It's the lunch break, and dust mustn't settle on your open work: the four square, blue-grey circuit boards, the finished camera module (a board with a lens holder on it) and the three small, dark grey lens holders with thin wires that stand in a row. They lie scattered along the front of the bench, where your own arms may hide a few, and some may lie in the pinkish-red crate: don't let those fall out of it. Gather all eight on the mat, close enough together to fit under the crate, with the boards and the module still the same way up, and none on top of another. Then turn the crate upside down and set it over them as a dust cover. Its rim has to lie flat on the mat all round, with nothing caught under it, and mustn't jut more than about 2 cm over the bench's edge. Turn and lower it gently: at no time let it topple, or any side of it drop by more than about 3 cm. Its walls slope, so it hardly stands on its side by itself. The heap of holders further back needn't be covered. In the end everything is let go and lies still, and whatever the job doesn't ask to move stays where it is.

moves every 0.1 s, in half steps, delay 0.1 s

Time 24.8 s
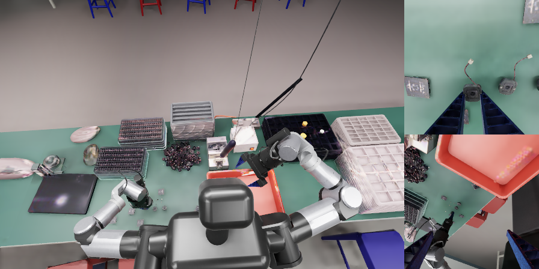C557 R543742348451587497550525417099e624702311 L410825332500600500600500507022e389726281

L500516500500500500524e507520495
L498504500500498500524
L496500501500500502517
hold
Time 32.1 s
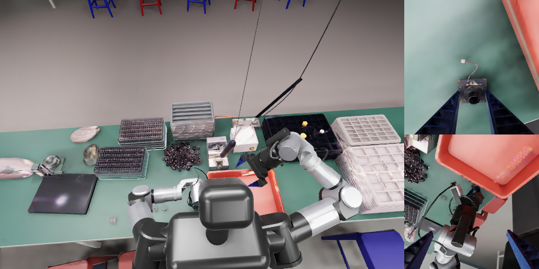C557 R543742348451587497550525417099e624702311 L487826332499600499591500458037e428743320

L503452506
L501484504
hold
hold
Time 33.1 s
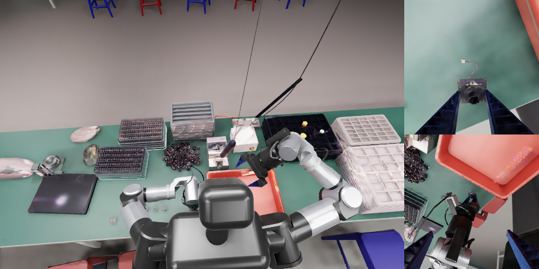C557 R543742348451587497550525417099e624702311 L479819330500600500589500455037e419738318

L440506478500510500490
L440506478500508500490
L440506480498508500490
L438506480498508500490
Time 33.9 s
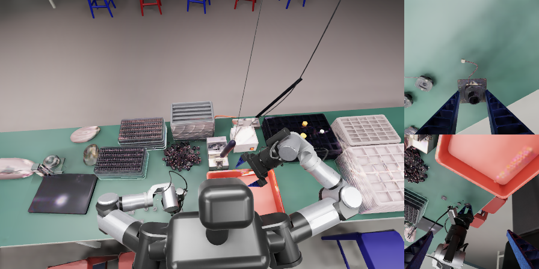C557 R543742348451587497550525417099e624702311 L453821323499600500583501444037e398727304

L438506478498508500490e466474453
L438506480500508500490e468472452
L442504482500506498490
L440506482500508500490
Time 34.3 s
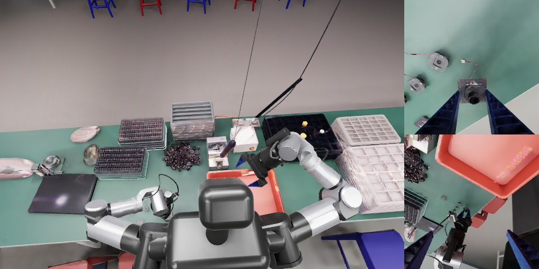C557 R543742348451587497550525417099e624702311 L440822319500600500579500439037e391721295

L438510482500508500490
L448518483
L457524487500502502490
L479526493
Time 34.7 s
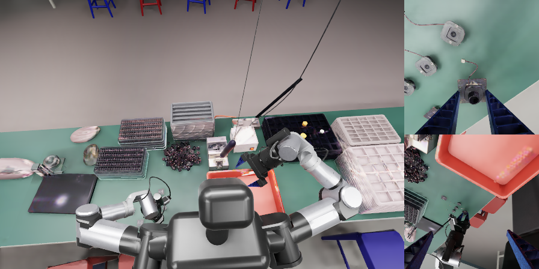C557 R543742348451587497550525417099e624702311 L429825316500600500577500436037e388715289

L490526497
L500516500500502500523
L498506498500502500523
L500502500500500500516
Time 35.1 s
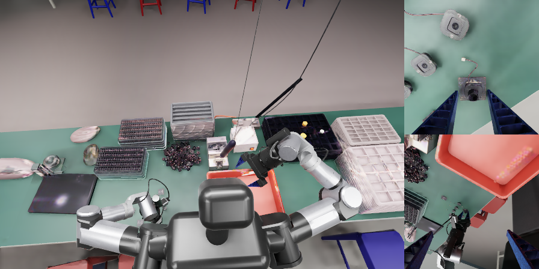C557 R543742348451587497550525417099e624702311 L427828315499600500576501435049e388716288

hold
hold
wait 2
L500488500
L500474498
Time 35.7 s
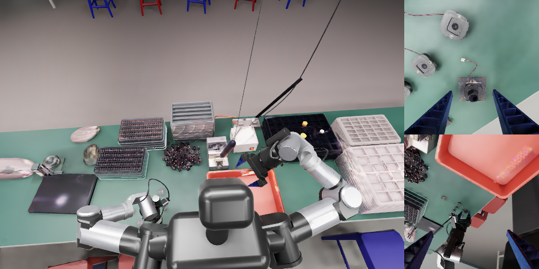C557 R543742348451587497550525417099e624702311 L427828315499600500576500435058e388716288

L500448502
L501428504
L503454506
L503486504
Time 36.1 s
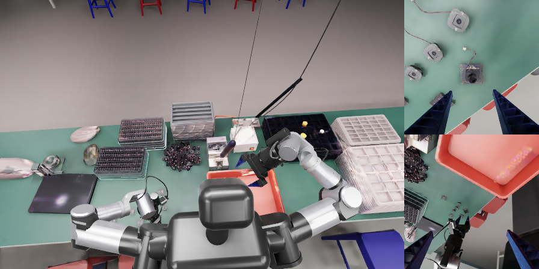C557 R543742348451587497550525417099e624702311 L426819315499600500576500435058e386709287

hold
hold
L525496507500494498500
L548492516501488496500
L565490524503486494500
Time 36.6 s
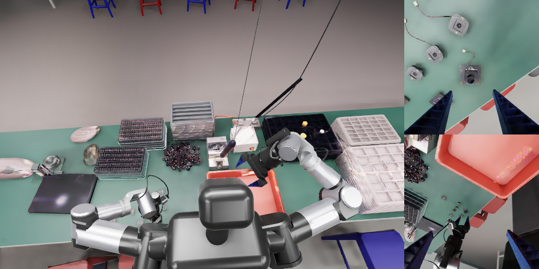C557 R543742348451587497550525417099e624702311 L429817316500600500579500438058e387710289

L565490524505484495500
L567488525505484495500
L565488524502484496500
L565490526502484496500
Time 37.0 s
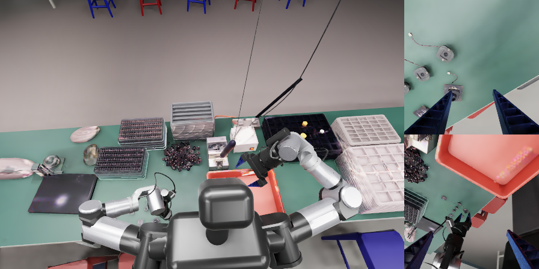C557 R543742348451587497550525417099e624702311 L443816320503600502586498449058e390717294

L565490524503484494500
L563490524503484494500e529546524
L563490526502484496500e533548524
L563490524502482496500
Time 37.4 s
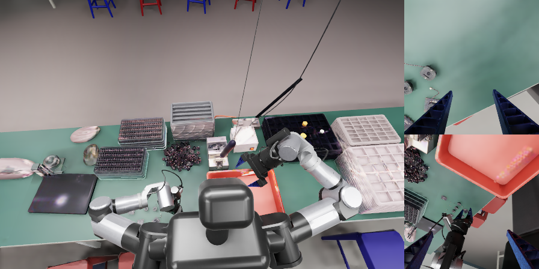C557 R543742348451587497550525417099e624702311 L457814325506600504591496460058e396726301

L563490526504482497500
L563490526504482497500
L563490526503484494500
L563490526503484494500
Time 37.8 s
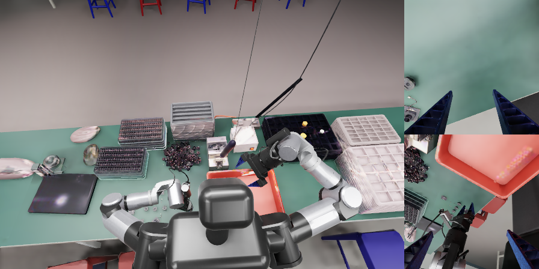C557 R543742348451587497550525417099e624702311 L470812329508599506596494472058e405734308

L563490526502482496500
L563490526502482496500
L563490526504482497500
L563490524504482497500
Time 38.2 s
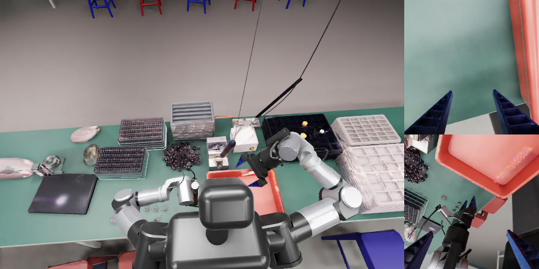C557 R543742348451587497550525417099e624702311 L484810334510599509599491485058e415739314

L563490524502484496500
L534494516500490498500
L530494516502490498500
L536494515502488498500e529492522
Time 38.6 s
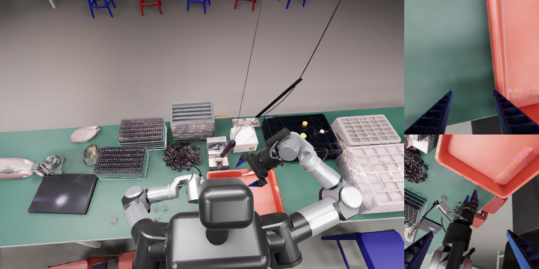C557 R543742348451587497550525417099e624702311 L494809338511599512599489495058e424742318

L541494513502490496500e529488524
L519498510
L517498506500496498500
L521498509
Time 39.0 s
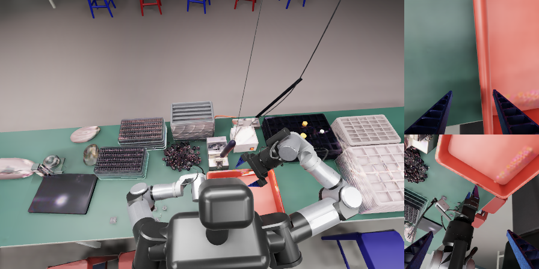C557 R543742348451587497550525417099e624702311 L500808340512598513599488501058e429741322

L521498509500496498500
L515496508502494500500e512486516
L513496508e510482517
L511498505500498500500
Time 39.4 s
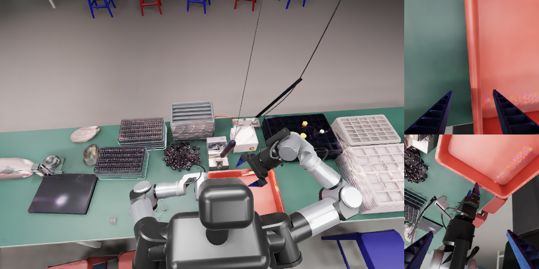C557 R543742348451587497550525417099e624702311 L504807341512598514599487505058e432740324

L510500503
L510500503500496498500
L511498505
L510498503e505488511
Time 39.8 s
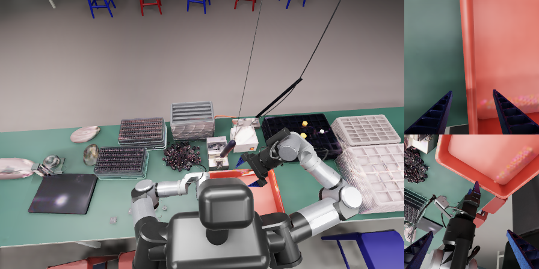C557 R543742348451587497550525417099e624702311 L506807342512598515599487506058e433739325

L504498502e501486508
hold
hold
hold
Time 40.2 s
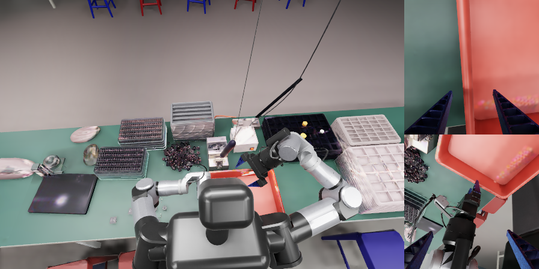C557 R543742348451587497550525417099e624702311 L507807342512598515599487507058e434738326

hold
R498498500494508501500 L498512502500498500493
R494498501490514501500 L494526501500498500493
R490496501486518500500 L496534501500500500491
R488496500484520500500 L499534504500500500494
R488496500484520500500 L501532504500500500492
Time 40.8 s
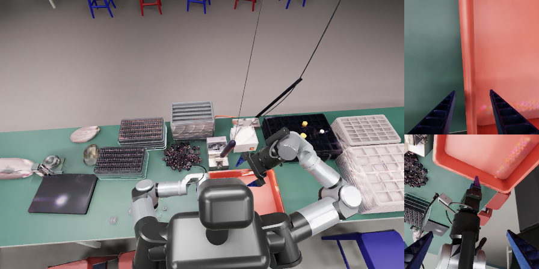C557 R541741348450587495540518410099e624701312 L506812343512598515599486507048e433740325

R488496500482522500500 L504532502500500500494
R486494500482522500500 L504532502500500500492
R486496500484520500500 L504532502500500500494
R486496500484520500500 L503532504500500502492
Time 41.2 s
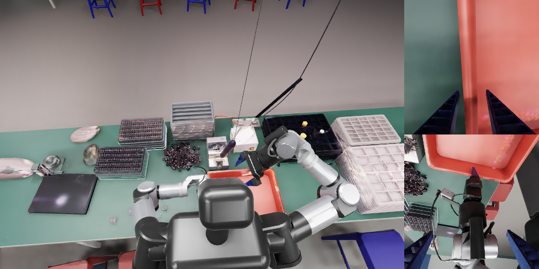C557 R538740348449586492525506403099e623701313 L507818344513598516599486508038e434742323

R488496498484522500500 L506532503498500502494
R488494498484522500500 L504520502498500500466
R488496498484520498500 L500508500500500500469
R488496500484520498500 L500500500500500500484
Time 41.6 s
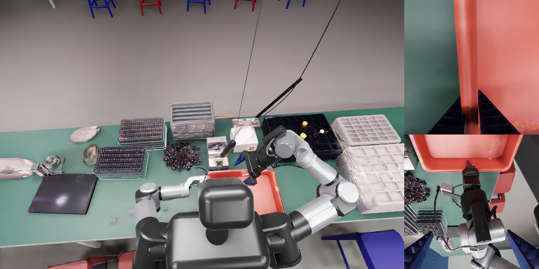C557 R536739348448585490509494401099e622700314 L507823344512598515599487508014e436744323

R486496500484522500500 L500500500500500500489
R486496500484522500500 L500500500500500498489
R488496498482520500500 L500498500501500496489
R488494498482522500500 L500496498501500494490
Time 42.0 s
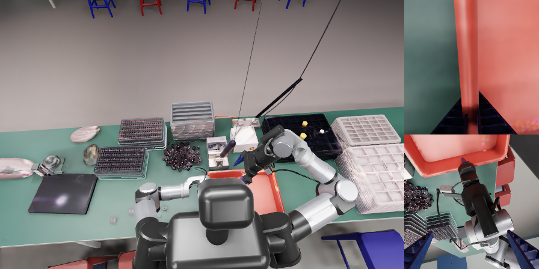C557 R533738349447584488492481402099e621700316 L507823344513598515599486508012e435744322

R488496500484522500500 L500494498501500492490
R488496498484520500500 L490490497502500486490
R488496498484522500500 L480486495502500482490
R488496500486520498500 L463482491503500480490
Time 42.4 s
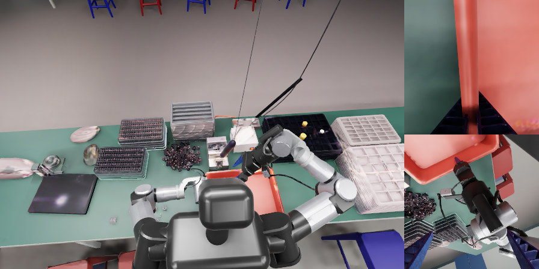C557 R530737349445582487477469408099e621699316 L504823343518597515598481508012e429744319

R492498499486516498500 L451480488503502478490e408492444
R492498499490512501500 L453484488502500482490e424492446
R492498499490512501500 L455484488502498482490
R492498499488514498500 L451482488503502480490
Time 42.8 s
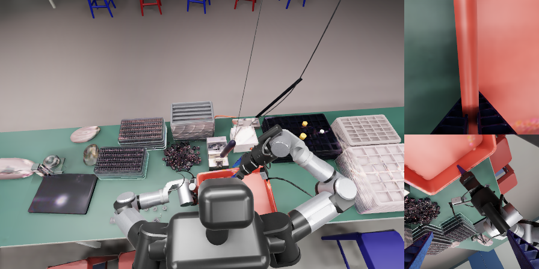C557 R528737349443581486466461414099e620698317 L493821341529594516595469508012e412741309

R492496499490514499500 L441484488503500480490
R490496499490514501500 L441484488503500480490
R492498499488514500500 L441482490503500480490
R494498499488514498500 L440484492502498482490e451454439
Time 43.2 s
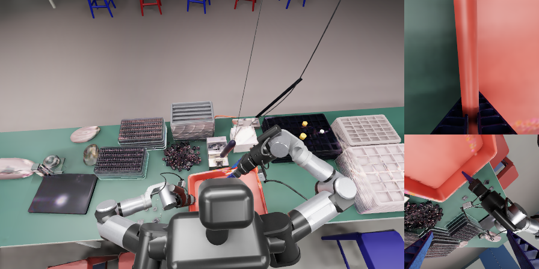C557 R526736349442580485457454422099e620698317 L480819337541590516590457507012e398732298

R492496501488516498500 L438486498504498482490e459456444
R492496501490516501500 L436488500505498480490
R492498499490514501500 L433488504504498482490
R494500497488514498500 L431490503502496484490
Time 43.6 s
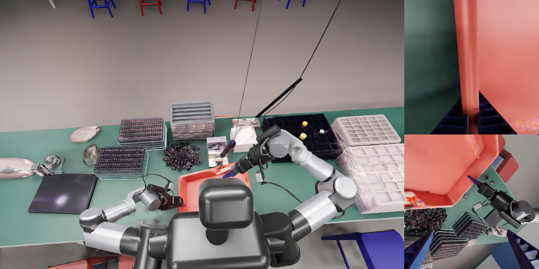C557 R525735349440579485448448432099e620697318 L467817335553583516584446506012e389723287

R492498499488514498500 L431492505502496484490
R492498499490512499500 L435492506504496486490
R494498497494508499500 L457494505503496492490
R494498497492510501500 L467494504501496490490
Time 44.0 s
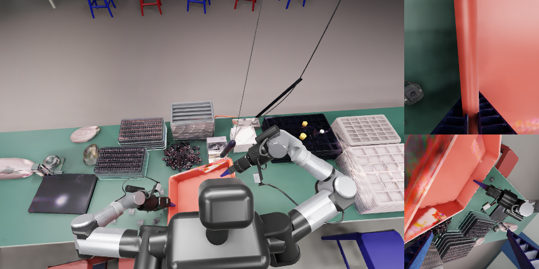C557 R523735349440578485442444441099e620696318 L454816335561577518577437506012e387719280

R492498499490512501500 L469492502502496484490
R494498499490512499500 L469496504502494486490
R496498499494508499500 L481496504501496490490
R494498499492512499500 L495492505502494486490
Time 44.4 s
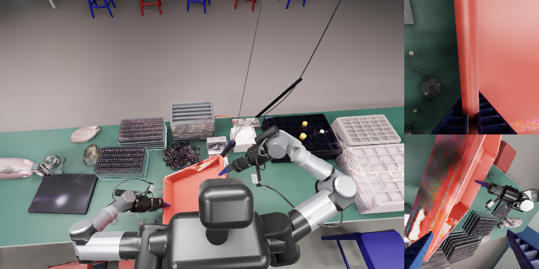C557 R522734349438577485438440449099e619696318 L447815334567571520572431507012e387721276

R490498501486520498500 L501490504503490480490
R488496500484522500500e498502504 L501494504503490480490
R490498501484520500500 L499494504504490484490
R492498499492510499500 L501494504503494490490
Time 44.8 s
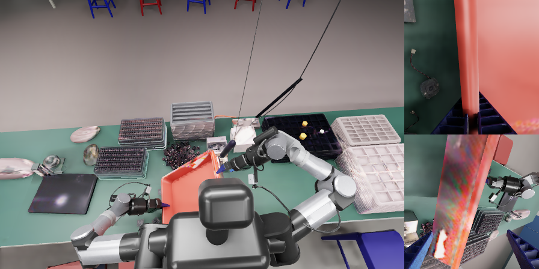C557 R520733349437576486431436465099e619696318 L447815334574562525562422510012e388725272

R494498499492510499500 L502494502501496492490
R492498499488514500500 L503492504501496490490
R492498499490514501500 L503492506503496492490
R492498499490512499500 L503494504
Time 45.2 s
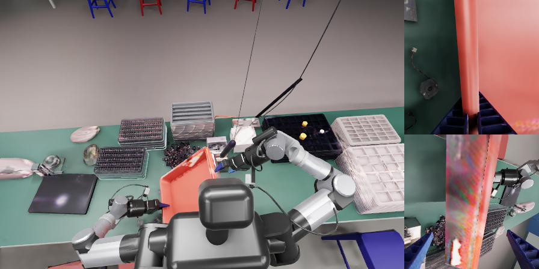C557 R518733349435575486429434477099e619696319 L447815334576558528557419511012e389728270

R492498499490514499500 L503494504502498496490
R496500499494508499500 L503492504
R500502500 L503492504
L503492504
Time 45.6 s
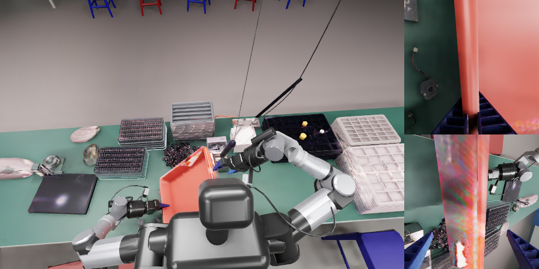C557 R517732349434574487427433486099e618695319 L447815334577557530556418512012e389729269

Re502490496 L504494502
Re502490496 L504496502
hold
hold
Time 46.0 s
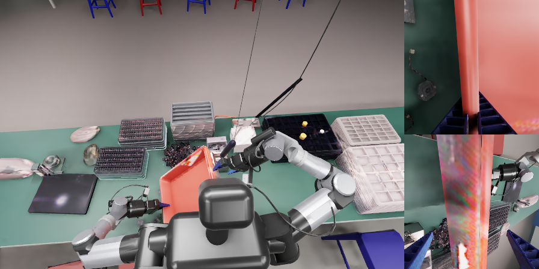C557 R517733349435575487427433485099e618694319 L447814335577556530556418511012e389729269

hold
hold
hold
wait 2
R492512497
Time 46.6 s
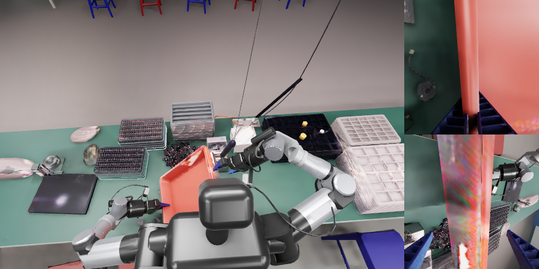C557 R517733349435575487427433486099e618694319 L447814335577556530556418511012e389729269

R485528494
R475536489
R473536489500500502500
R483522492
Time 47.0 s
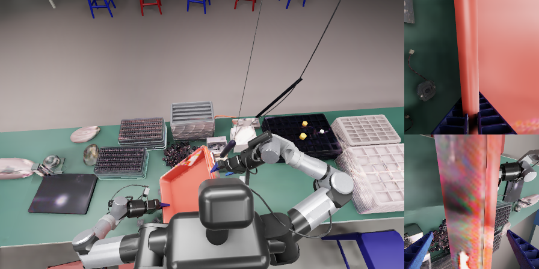C557 R513738349434574488427433486099e618695320 L447814335577556530556418511012e389729269

R485520492e495494505
R481520494e491492509
R485522494
R489514495
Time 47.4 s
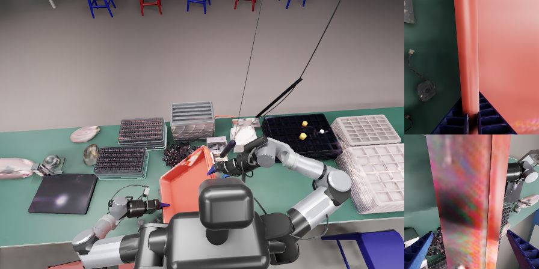C557 R510742348434574488427433486099e617696322 L447814335577556530556418511012e389729269

R489512495
R490510497
R491510495e493488505
R490510497e493484505
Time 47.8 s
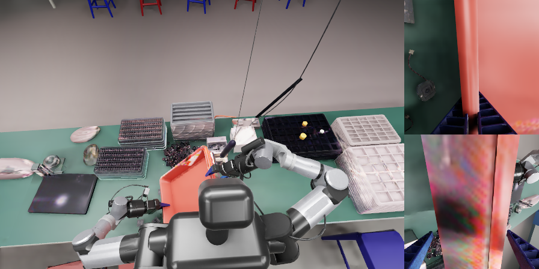C557 R508744347434574488428433486099e616697323 L447814335577556530556418511012e389729269

R492510497
R492510497
R495506495
R497504496498498500460
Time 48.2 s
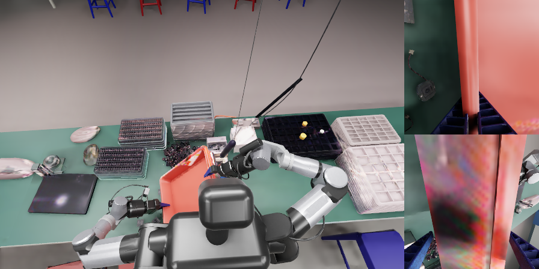C557 R506746347434574488427433486099e615695324 L447814335577556530556418511012e389729269

R498502498498498500460e498490502
R500502498500500500460e498488500
R500500500500500500460
R500500500500500500460
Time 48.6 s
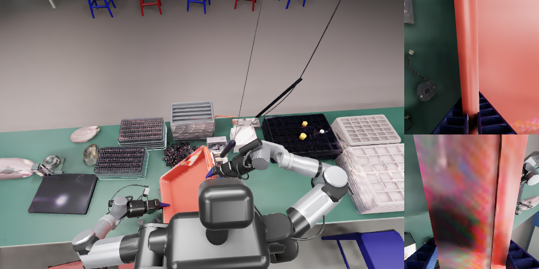C557 R506746347434574487428433486072e615694324 L447814335577556530556418511012e389729269

R500500500500500500460
hold
hold
hold
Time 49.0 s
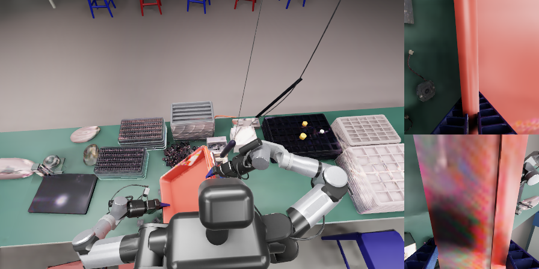C557 R506746347434574487428433486072e615694324 L448814335577556530556418511012e389729269

hold
L498500500498500500540
L498500500498500500540
L496504499500500500531
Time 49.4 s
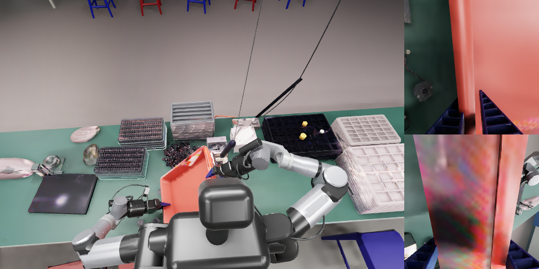C557 R506747346434574486427433486072e615694324 L448813335578556530555417511031e389729269

R498496502 L494506497500500502511
R498496502 L496504498
R498496502
hold
